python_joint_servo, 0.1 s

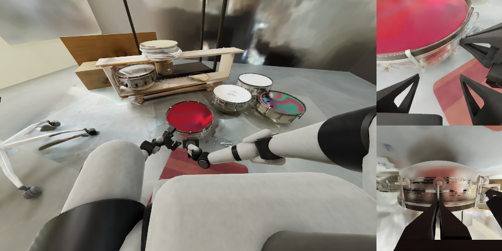R joints -35 9 -98 -68 -116 33 -64, 515 47 144, 92 0 -39, 0 100 0, 4. L joints 12 39 -9 -111 5 23 -38, 507 149 128, 51 -60 -62, -76 -65 0, 89. Torso joints 20. Base. Camera 64 64 739, 69 0 -73, -2 -100 -1
right.servo_j([-0.616, 0.158, -1.704, -1.195, -2.028, 0.577, -1.113])
right.gripper.move(0.004)
left.servo_j([0.210, 0.673, -0.151, -1.936, 0.094, 0.393, -0.667])
left.gripper.move(0.089)
torso.move(0.020)
base.move(0.000, 0.000, 0.000)

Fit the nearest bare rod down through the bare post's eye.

right.servo_j([-0.628, 0.132, -1.745, -1.163, -1.990, 0.611, -1.108])
right.gripper.move(0.000)
